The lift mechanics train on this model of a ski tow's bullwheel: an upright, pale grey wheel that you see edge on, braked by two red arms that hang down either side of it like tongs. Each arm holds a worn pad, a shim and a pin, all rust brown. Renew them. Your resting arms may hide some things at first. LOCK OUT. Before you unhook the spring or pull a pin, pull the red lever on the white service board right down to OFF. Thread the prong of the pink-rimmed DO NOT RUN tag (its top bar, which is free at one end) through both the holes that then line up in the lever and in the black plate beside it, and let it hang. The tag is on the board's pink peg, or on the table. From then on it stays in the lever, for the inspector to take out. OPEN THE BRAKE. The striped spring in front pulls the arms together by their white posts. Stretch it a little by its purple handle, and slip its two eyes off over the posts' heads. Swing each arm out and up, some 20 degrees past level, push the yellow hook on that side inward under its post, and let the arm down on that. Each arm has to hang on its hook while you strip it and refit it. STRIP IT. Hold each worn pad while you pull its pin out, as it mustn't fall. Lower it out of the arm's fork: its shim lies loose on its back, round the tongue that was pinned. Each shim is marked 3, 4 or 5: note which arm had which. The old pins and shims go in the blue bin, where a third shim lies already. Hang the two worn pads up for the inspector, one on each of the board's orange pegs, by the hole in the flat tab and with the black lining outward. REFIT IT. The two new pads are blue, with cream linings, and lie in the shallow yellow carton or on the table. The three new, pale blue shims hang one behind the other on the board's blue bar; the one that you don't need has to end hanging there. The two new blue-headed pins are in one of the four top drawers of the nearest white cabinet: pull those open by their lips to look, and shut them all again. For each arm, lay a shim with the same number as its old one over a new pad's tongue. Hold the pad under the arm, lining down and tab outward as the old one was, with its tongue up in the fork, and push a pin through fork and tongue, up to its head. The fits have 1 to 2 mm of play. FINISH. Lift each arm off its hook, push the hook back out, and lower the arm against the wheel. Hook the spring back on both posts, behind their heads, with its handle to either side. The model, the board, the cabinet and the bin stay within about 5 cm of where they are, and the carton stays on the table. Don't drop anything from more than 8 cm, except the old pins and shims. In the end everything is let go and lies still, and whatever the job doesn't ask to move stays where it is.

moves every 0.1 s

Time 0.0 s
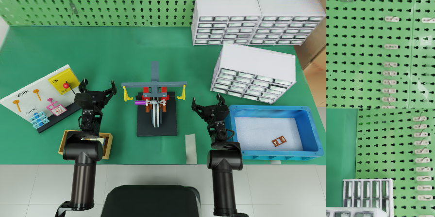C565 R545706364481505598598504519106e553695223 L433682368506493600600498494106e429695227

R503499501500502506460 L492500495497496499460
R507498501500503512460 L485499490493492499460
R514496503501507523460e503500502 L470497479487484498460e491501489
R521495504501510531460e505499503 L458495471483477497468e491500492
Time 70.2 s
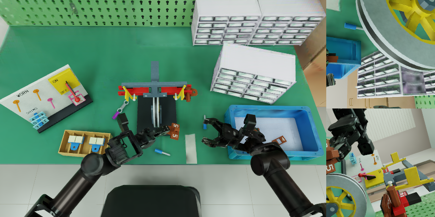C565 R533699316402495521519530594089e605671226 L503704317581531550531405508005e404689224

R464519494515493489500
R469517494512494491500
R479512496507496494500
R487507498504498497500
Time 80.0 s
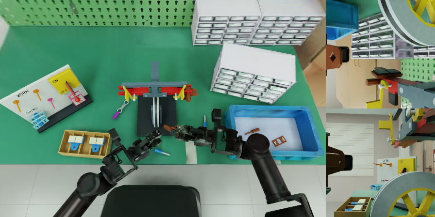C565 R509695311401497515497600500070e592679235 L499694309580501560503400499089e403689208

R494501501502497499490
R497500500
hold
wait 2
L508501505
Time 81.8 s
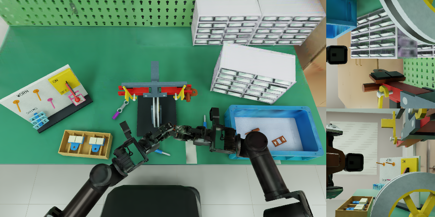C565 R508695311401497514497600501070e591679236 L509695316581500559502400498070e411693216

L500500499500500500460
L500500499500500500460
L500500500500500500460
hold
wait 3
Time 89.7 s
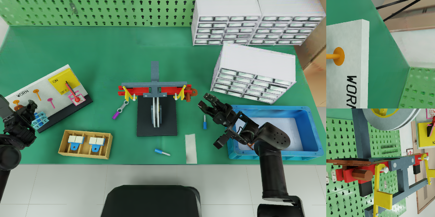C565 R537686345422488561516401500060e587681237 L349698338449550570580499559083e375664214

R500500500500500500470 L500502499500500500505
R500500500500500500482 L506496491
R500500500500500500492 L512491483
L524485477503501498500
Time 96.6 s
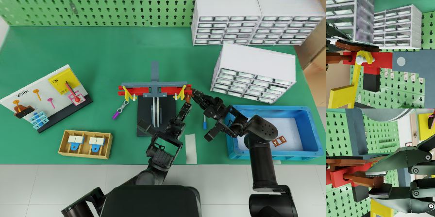C565 R528685352422483560520402499005e581680245 L523680332547500588499400500015e433695231

L503500479
L503500484
L502501489
L501501494
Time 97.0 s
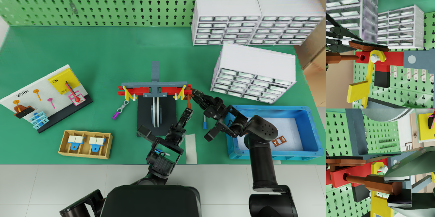C565 R528685352422483560520402499005e581680245 L524679327548500588500400500015e432695230

L500501497e496499504
Le496498505
L501498500
L502498500
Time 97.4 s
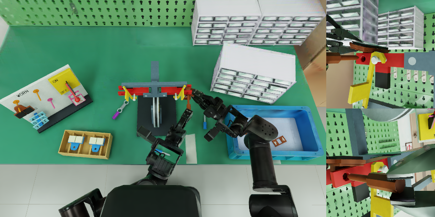C565 R528685352422483560520402499005e581680245 L523680326548500588500400500015e431695231

L501499500
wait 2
R500506500
R500513500
R500520500
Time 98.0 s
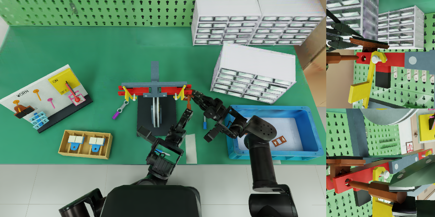C565 R529687352422482560521402499005e581680245 L524680326548500588500400500015e431695231

R499521500
R500520498499500498495
R501518497499500497495
R506514489499500492495
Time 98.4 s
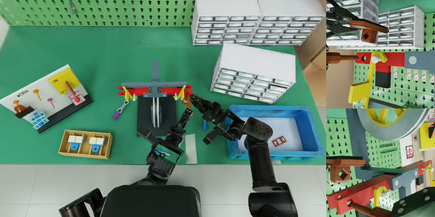C565 R529695351421486560518402499005e582680245 L524680326548500588500400500015e431695231

R510510482499501487495
R513505478500501485495
R513505476500500485495
R510503483500500489495
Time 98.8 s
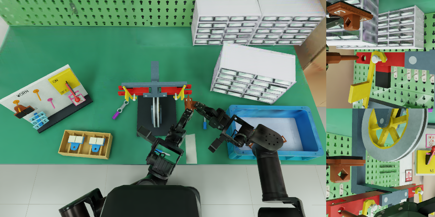C565 R533698343420500561499400500005e588682235 L524680326548500588500400500015e431695231

R507502489500501493495
R503501495500501497495
R502501498
hold
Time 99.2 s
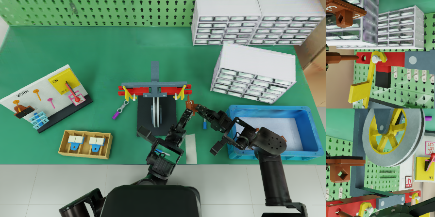C565 R534698341421505561494400500005e590682231 L524680326548500588500400500015e431695231

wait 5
R507504498495504502495 L503504491504500507490
R514508497490508505495 L507509483507499513490
R527518492481516510495 L512521472510499522490
R537525488474522514495 L514528465513500530490
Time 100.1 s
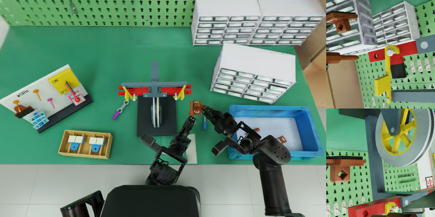C565 R543702340432512573506402521005e589685222 L527684318546500589525404487015e430695230

R547529479471523518495 L514539466511502535490
R553526476470522521495 L511545472509502536490
R558518473475516521495 L505553484504504537490
R558510472482510521495 L501560493500505537490
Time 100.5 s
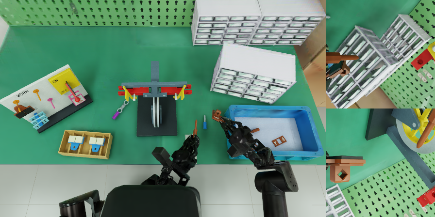C565 R562709332447524581539421548005e586688205 L531701308546514587565428477015e427694232

R561504471488504521495 L494560505498505536490
R562500470492500521495 L493563510495506535490
R552500477486503527495 L492558512496505530490
R538502484479506533495 L493553511496504526490
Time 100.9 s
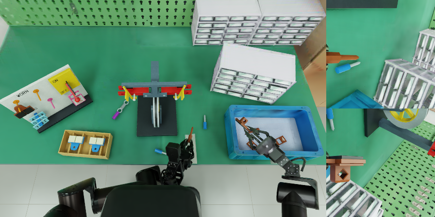C565 R588709321442518580569458559005e593683200 L528730311538544582592470473015e426690241

R518503489476506535495 L497543506497502516490
R509502494475507534495 L499531505499500506490
R504501496475506533495 L500523501
R505501496475507533495 L500517499
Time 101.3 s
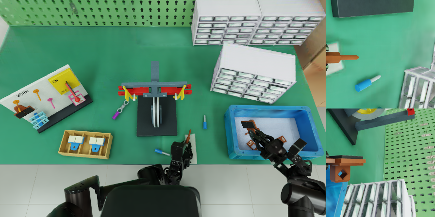C565 R592710318441517579580522555005e595681196 L527742313534549580594479473015e430690243

R506500497475507533495 L500508498
R507499497475507533495 L500503498
R508499499479507529495
R508499500482506525495
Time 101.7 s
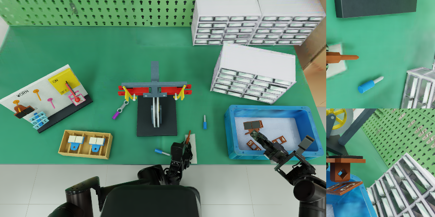C565 R594710317441517579562572531005e597679198 L527744313534549580594479473015e431690242

R507500500485505519495
R506499501489504514495
R505499501493503510495
R504500501495502508495
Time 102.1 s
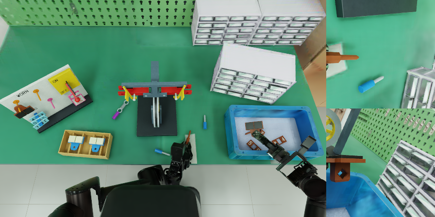C565 R595710317441517579547587516005e598679201 L527744313534549580594479473015e431691242

R502500501497501504495
R502501501
hold
hold
hold
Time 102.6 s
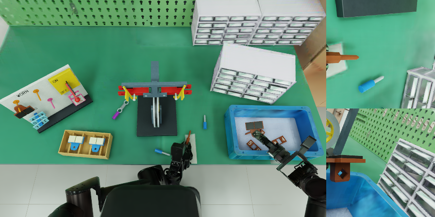C565 R596710317441517579545588514005e598679202 L527744313534549580594479473015e431691242

R490500499499498498495 L500500500500500500540
R479499497498495495495 L500500500500500500540
R456497494496490491495 L497490495501501500540
R440497491494486487495 L495480490501501500540
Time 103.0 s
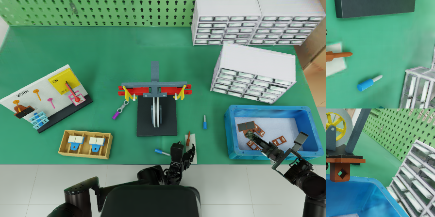C565 R584710315436528572553584514005e598679201 L526741311534549580594479473059e428690242

R433495490494484486495 L485476487506504501536
R433495490493484486495 L478474487511507500524
R433493491494484487495 L458482485520513501510
R434492492495483487495 L446484483528519502500
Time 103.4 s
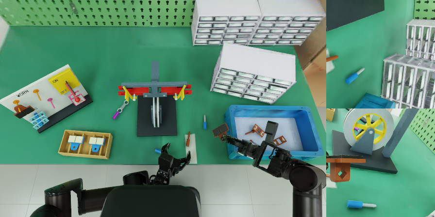C565 R558709311431549553565573518005e598680206 L515730306547528584588488455090e412687240

R434492491494483486495 L435493481529519504500
R434491492494484486495 L436492481529519503500
R437491494496485488495e508489543 L442492484528520508500e460478487
R440493495496485489495e512482544 L449490488528520513500e466476494
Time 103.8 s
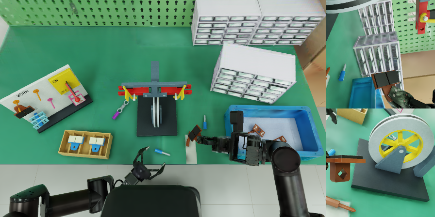C565 R532706307432566533574562527005e597679221 L492724297571497570569520431090e392677235

R457499493495488489495 L466483498525517519500
R466498495497491493495 L481480505522515526500
R476498498498494495495 L502470509519514529500
R480498498498495496495e502490520 L514469511516511532500
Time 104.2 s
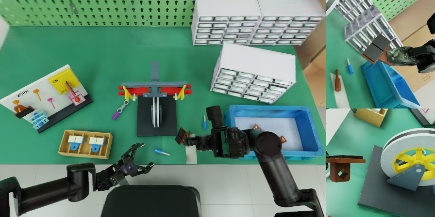C565 R519705305436574522576556533005e598675233 L487718297584512553535563430090e380663238

R489499500499497498495e505490512 L526465512513508533500
R498501500 L531465514512506533500
L535465513510505531500
L536467513509504528500
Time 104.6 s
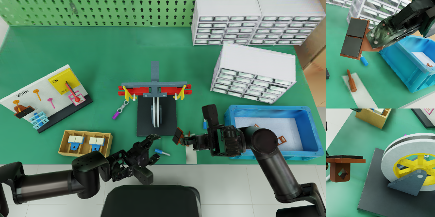C565 R518705305437575521576555534005e599673236 L498709303573546550492579439090e381657247

L533473510507503523500e537508541
L530477509506502520500e542504542
Re506494500 L521485505503501513500
Re506494500 L515489503502501507500
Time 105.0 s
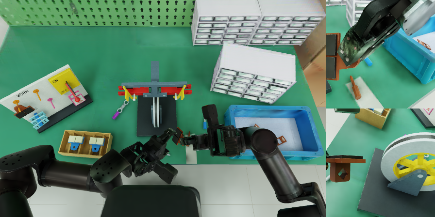C565 R518705305437575521576555534005e599672236 L508702306561561552471577444090e395659262

L505496502501500504500
L502498501
hold
hold
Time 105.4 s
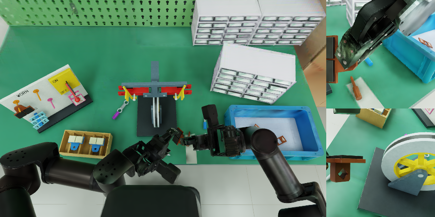C565 R518705305437575521576555534005e600672236 L509701306559562552469577444090e397658264

hold
hold
hold
hold
L503507505499501499500
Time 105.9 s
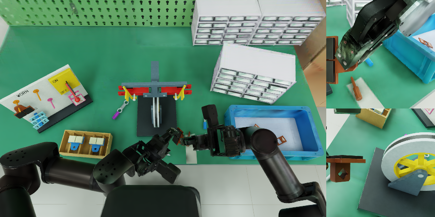C565 R518705305437575521576555534005e600672236 L510702306560561552469577444090e397658264

L507514510498502498500
L510519514
L514519514499501499500
L512514509
